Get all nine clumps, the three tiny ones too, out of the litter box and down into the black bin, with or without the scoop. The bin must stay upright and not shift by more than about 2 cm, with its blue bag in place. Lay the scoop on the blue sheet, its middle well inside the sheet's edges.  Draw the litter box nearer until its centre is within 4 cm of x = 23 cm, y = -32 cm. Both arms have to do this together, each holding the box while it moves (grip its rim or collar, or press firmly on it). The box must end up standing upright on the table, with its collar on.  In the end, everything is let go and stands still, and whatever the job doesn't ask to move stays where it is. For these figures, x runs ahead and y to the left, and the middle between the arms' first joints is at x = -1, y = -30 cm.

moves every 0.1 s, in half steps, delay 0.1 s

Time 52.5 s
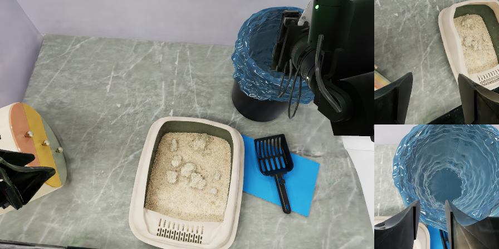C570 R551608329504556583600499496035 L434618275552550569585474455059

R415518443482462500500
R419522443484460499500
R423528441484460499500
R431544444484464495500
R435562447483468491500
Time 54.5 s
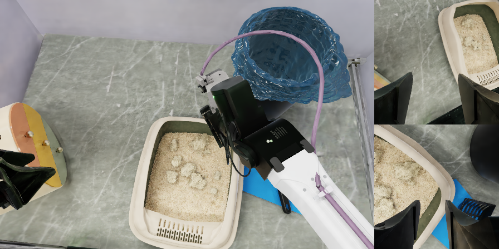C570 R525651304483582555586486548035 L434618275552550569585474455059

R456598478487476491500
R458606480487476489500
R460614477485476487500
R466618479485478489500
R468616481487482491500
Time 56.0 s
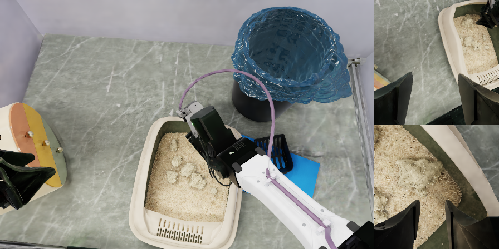C570 R519680300483586547577482561035 L434618275552550569585473455059

R484562483492492499500
R484562483492494499500
R486558483490494497500
R486550483490494497500
R486544483490494499500
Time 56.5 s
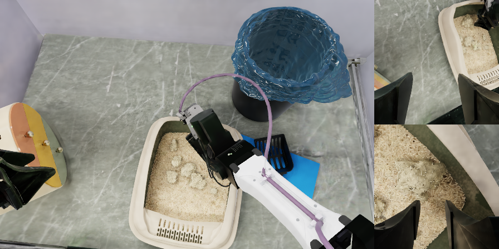C570 R519684300483586547577482561035 L434618275552550569585473455059

R486540483492494499500
R486538483492494499500
R486538483492494499500
R488536483492494499500
R493528485494496499500
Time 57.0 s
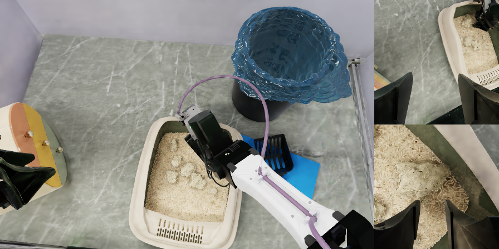C570 R518687300483587546576482562035 L434618275552550569585473455059

R497512490
hold
R500496502
R500496502
R502496502
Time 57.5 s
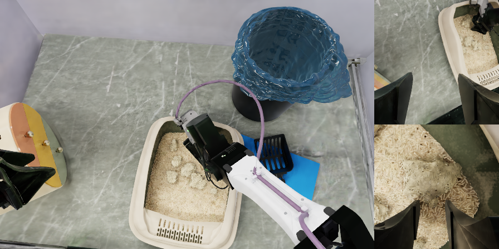C570 R517689298482588544575484564035 L434618275552550569585473455059

hold
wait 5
R502498500500500500465
R500500500500500500465
R500500500500500500477
R502500500500500500487
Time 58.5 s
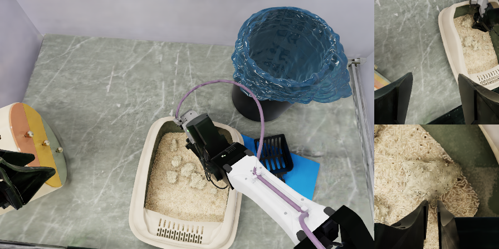C570 R517689298482588544575483564013 L434618275552550569585473455059

R502500500500500500487
R502500500500500500487
R500490500
R500478500
R500432500
R500388502
R505342508
R499358512504500504490
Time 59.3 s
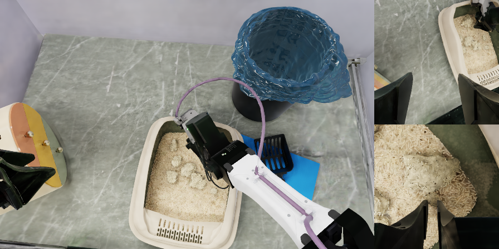C570 R518685298483589542575484564013 L434618275552550569585473455059

R509356509504502504490
R525366506505510508490
R535356513507518513490
R547336528514526521490
R552322540521532528490
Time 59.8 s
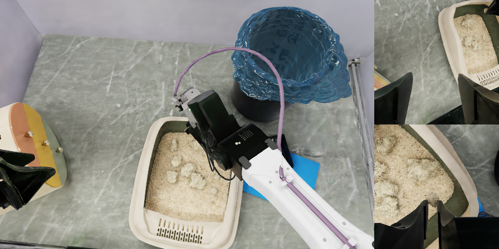C570 R518660301480586547577484562013 L434618275552550569585473455059

R536366527514526523490
R536374525514526523490
R536378523510526523490
R543358532515530529490
R552338546519534532490
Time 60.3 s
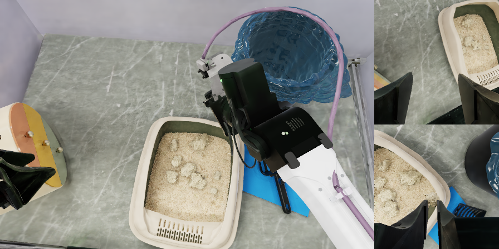C570 R524636309477577560586488549013 L434618275552550569585473455059

R565352551521536530490
R571374552519536528490
R571420552514534521490
R567454550509532515490
R560476549509528509490
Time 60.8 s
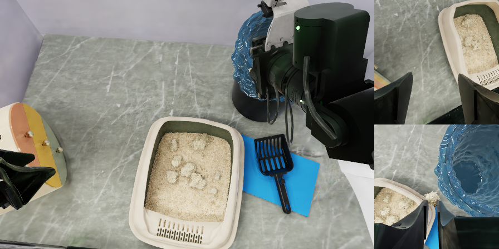C570 R537608319479560577596496529013 L434618275552550569585473455059

R558476549513528509490
R563476555519530508490
R566472565525532510490
R567486572521532508490
R564498571515530507490
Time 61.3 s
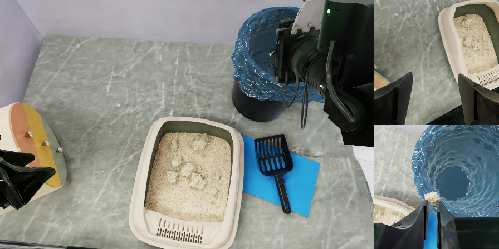C570 R547606326488556582599497516013 L434618275552550569585473455059

R556512571508526505490
R548532572503524506490
R540540569498522504490
R536538563501520506490
R531528558503518506490
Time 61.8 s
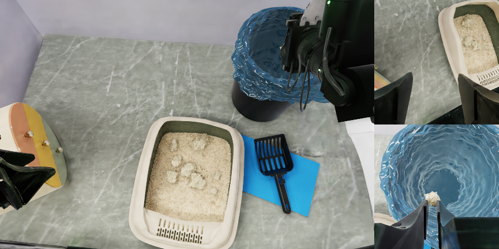C570 R556615335497558581600497506013 L434618275552550569585473455059

R531522552505518506490
R528516548504516504490
R522504540506514503490
R521498536508514503490
R521494532508514503490
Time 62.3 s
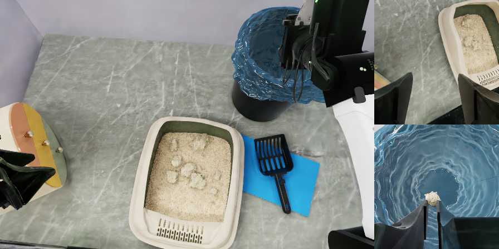C570 R558624341500562578600498502013 L434618275552550569585473455059

R521494532508514505490
R521498532508514503490
R521500532508514503490
R521498532508514503490
R521500532506512503490
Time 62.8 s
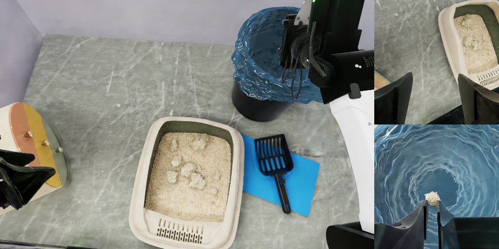C570 R559626343502563578600498500013 L434618275552550569585473455059

R521500530506512503490
R518496527506512503490
R516488521508510503490
R514482521508510503490
R514482521510510503490
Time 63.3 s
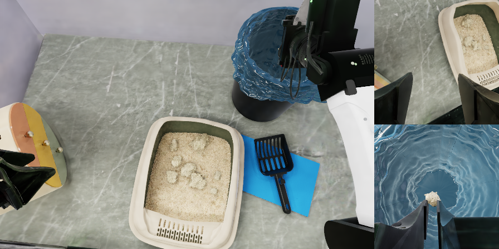C570 R560628344503564577600498499013 L434618275552550569585473455059

R514482519510510503490
R513488515508510503490
R511492511504506502490
R505494508
R501498506
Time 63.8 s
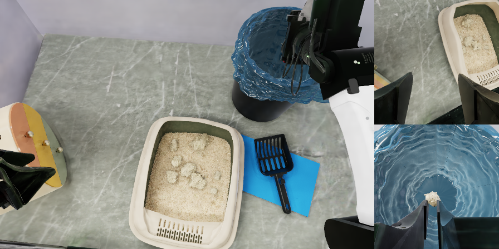C570 R562626346505560579600499494013 L434618275552550569585473455059

hold
R498504496
R498504496
R498504496
R498504496
R498504496
R498504496
R498504496
R498504496
R498504496498500500540
R500504498498500500540
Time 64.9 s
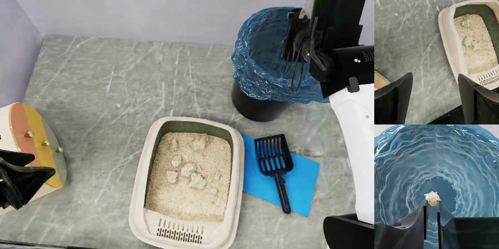C570 R562625347505560580600499494014 L434618275552550569585473455059

R500504498498500500540
R500504498498500500517
R498502498500500500513
R500502498500500500508
hold
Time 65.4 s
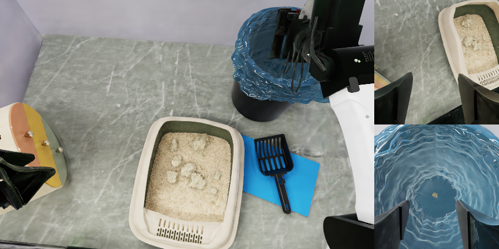C570 R562626347505560580600499494065 L434618275552550569585473455059

hold
hold
R495494492
R493482487504502500500
R476446460510510499500
R466412435516518499500
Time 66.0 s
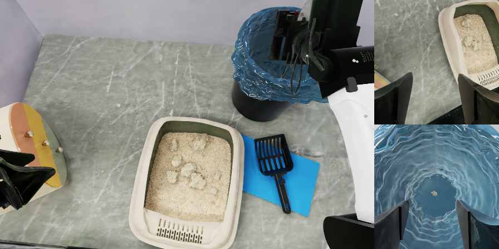C570 R563628346506562578600499493065 L434618275552550569585473455059

R449386420524520500500
R443372417528520500500
R451396422524524500500
R460428435520528498500
R461466441512532497500
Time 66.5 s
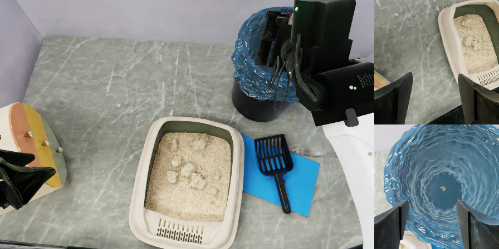C570 R551612334513552584599499485065 L434618275552550569585473455059

R457484444508532495500
R455488444510532497500
R455486444512534497500
R459496447514536497500
R461504447514538495500
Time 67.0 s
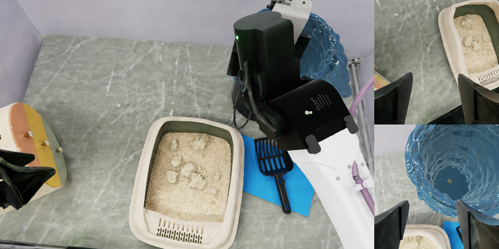C570 R539611326525548584596498472065 L434618275552550569585473455059

R466520453512534497500
R468538457506532497500
R475558462500528500500
R477568466498526500500
R481578468496522500500
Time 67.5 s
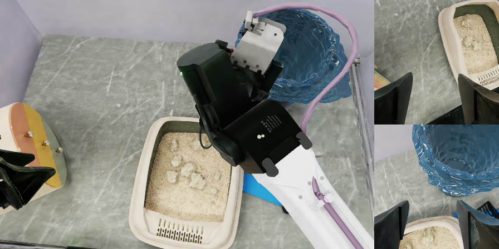C570 R529614318536544582591503459065 L434618275552550569585473455059

R483582469496520500500
R483582471496518500500
R482580473498516502500
R482580473498516502500
R480580474498514500500
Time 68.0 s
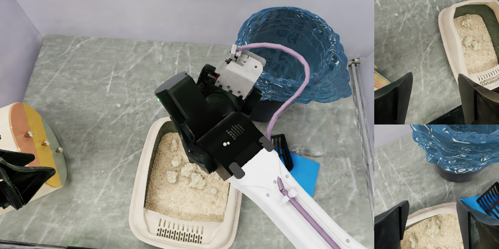C570 R525629313541548578587505451065 L434618275552550569585473455059

R480576476498514502500
R480576474498514500500
R482578473498516500500
R481578472498516500500
R483580469498514498500
